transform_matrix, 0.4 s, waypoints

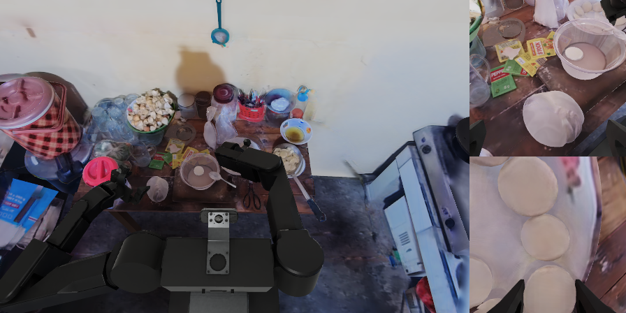R 504 -102 38, -8 -46 -89, -45 -78 44, 41. L 341 331 228, 66 -49 -57, -59 -80 0, 99. Camera -131 -30 1219, 51 -1 -86, 1 -100 1
right matrix: 0.889 -0.451 -0.083 0.504 -0.436 -0.776 -0.456 -0.102 0.141 0.441 -0.886 0.038; gripper: 0.041
left matrix: 0.460 -0.595 0.659 0.341 -0.343 -0.804 -0.486 0.331 0.819 -0.003 -0.574 0.228; gripper: 0.099

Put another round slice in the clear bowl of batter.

right matrix: 0.891 -0.447 -0.079 0.504 -0.431 -0.777 -0.458 -0.102 0.144 0.442 -0.885 0.037; gripper: 0.036
